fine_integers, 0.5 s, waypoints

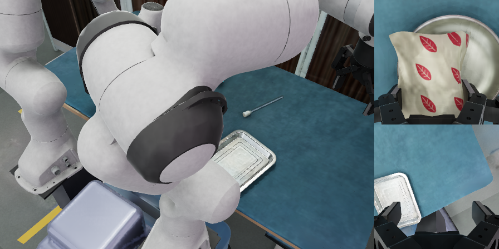R 338 -469 399, 0 -1 -100, -49 -87 0, 85. L 447 182 32, 0 0 -100, -99 11 0, 61. Camera -306 -473 909, 55 38 -75, 57 -82 0
33752,-46879,39887,30331,-7983,4,8475,44735,18234,3183,20925,-23410,35,6148

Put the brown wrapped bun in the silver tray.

33758,-46885,39899,30325,-7981,-5,8468,44160,16587,8687,20927,-23400,47,2141
